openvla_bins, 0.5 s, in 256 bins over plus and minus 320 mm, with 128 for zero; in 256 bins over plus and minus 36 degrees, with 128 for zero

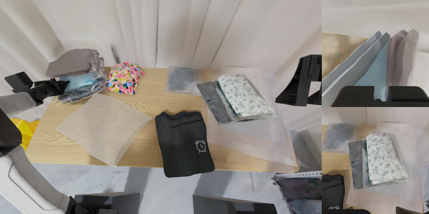R 345 -15 330, 2 -13 99, 100 3 -1, 73. L -485 -130 667, -10 -48 87, -8 -87 -49, 0. Camera 571, 0 -54 -84

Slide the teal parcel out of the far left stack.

128 128 128 128 128 128 253 129 131 125 141 125 136 0
